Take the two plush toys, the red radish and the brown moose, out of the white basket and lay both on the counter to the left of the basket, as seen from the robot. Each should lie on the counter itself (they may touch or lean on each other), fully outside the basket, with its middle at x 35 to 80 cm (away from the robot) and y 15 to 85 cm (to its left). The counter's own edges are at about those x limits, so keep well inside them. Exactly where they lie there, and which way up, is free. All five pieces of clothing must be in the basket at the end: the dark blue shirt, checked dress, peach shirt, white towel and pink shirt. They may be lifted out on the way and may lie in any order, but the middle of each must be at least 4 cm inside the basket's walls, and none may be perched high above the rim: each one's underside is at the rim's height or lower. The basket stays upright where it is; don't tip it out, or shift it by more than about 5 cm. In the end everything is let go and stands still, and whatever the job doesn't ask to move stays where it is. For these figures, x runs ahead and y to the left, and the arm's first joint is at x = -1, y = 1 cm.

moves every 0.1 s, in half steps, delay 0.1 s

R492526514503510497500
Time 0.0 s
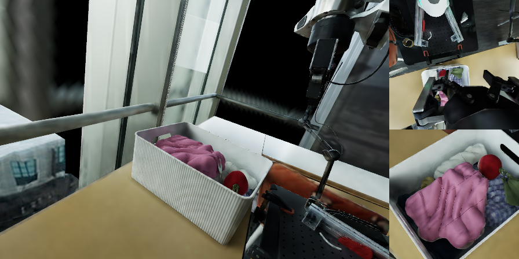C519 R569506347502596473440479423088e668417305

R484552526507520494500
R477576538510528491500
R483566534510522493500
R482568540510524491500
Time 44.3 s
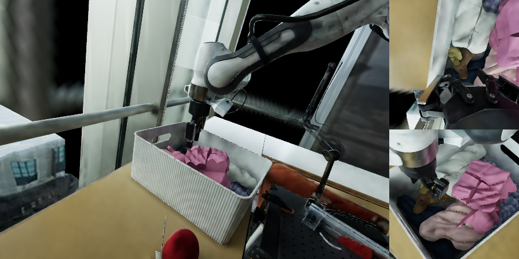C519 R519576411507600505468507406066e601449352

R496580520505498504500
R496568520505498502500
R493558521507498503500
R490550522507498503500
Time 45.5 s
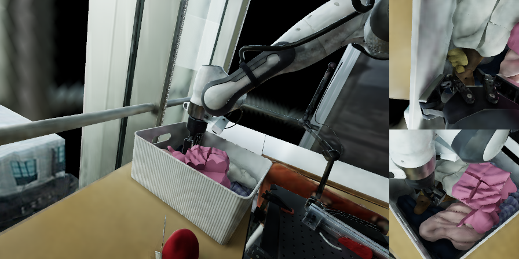C519 R519589412502600501468501405058e599456357

R495546507495500507500
R496540509
R498538510
R498536510
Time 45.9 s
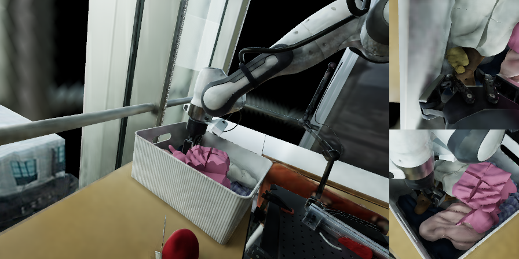C519 R519590412501600498469499405058e600458359

R498536510
R498534510
R498530510
R496528509
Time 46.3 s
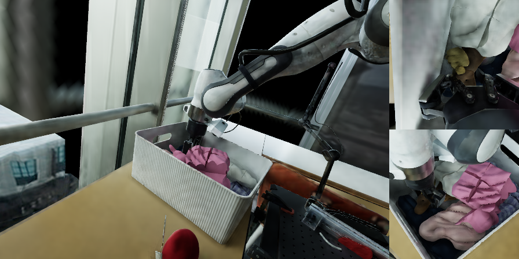C519 R519591412500600498469498405058e600458359

R496528509
R498526510
R498522510
R498518510
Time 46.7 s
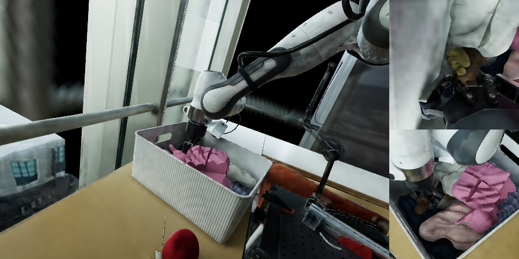C519 R519593412500600498469498405058e599459359

R499516508
R499514508
R499514508
R499514508
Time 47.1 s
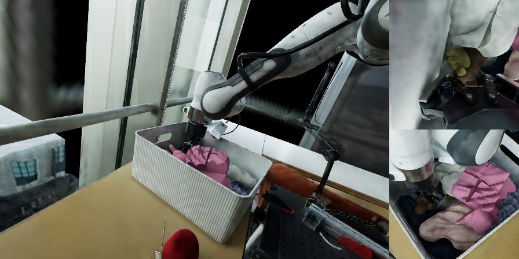C519 R519593412500600498469498405058e599459359

R499514508
R499514508
R499514508
R499514508
R499514508
R499514508
R499514508502500501460
R499514508502500501460
R499514508502500501460
R499514508502500501460
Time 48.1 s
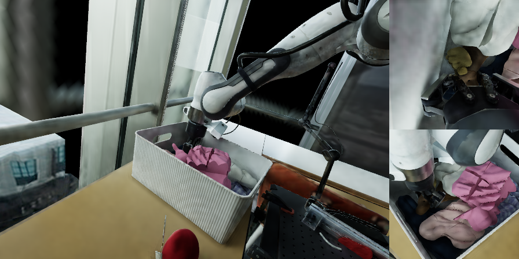C519 R519593412500600498468498405046e599459359

R499514508502500501460
R499514508502500501460
R497514507502500501460
R497514507
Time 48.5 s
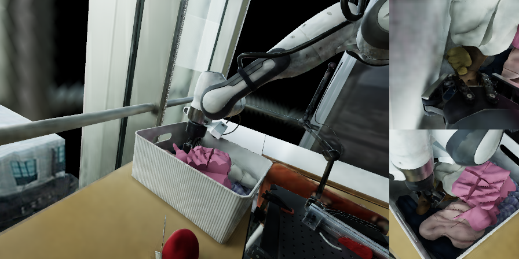C519 R519593412499600497468497405045e600459359

R497514507
R497514507
R497514507
R497468503
R494424499
R493388495507500505490
R495358487509500510490
R503352479515500520490
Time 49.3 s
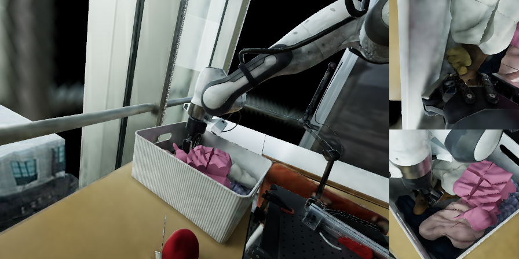C519 R516586414496600500468499405044e601455358

R511360470522500529490
R520374465525500537490
R528384460526500540490
R531386459528500541490
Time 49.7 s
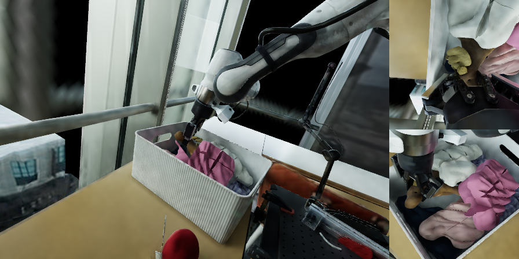C519 R513569414479597512468504405044e608443352

R531384459528500541490
R528380460527502538490
R526378461525502537490
R517360466517502525490
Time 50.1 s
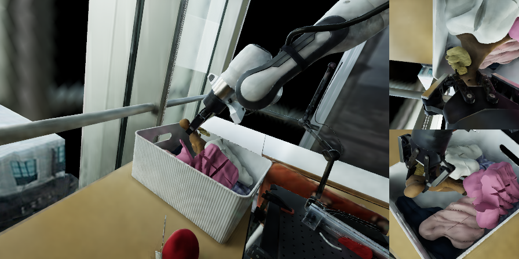C519 R513556412459588525467511406044e615434346

R509344469509502515490
R501328472504502506490
R499320473
R507368475
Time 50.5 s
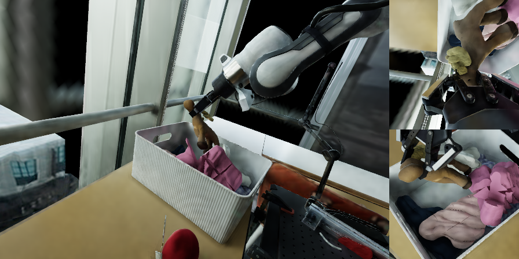C519 R512536410453584529466512407044e622427339

R510416478
R512460481
R513486486
R512490488
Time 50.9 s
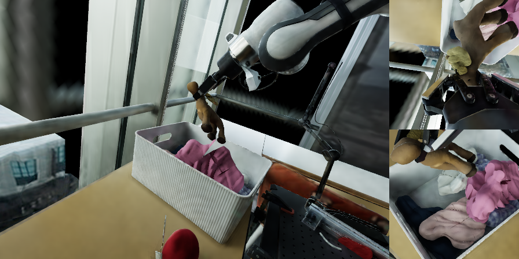C519 R512527409453584529465513407044e627423334

R510488487
R509486489
R508488491
R507492494
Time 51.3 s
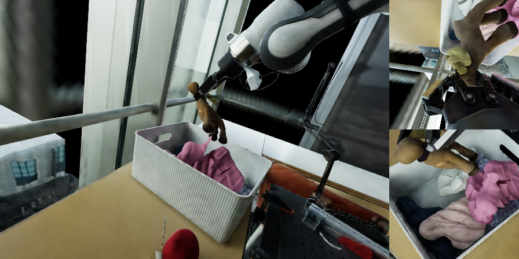C519 R512526408454584528466513407044e628423333

R503496497
hold
hold
R497504503
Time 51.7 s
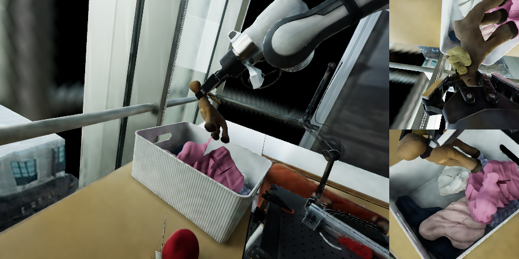C519 R513525407454584529466513407044e629422332

R497502503
R497502503
R497502503
R497502503
R497502503
R497502503
R497474503492500488490
R499446502483500475490
R492422494478502466490
R483408484475504463490
R468430458481512474490
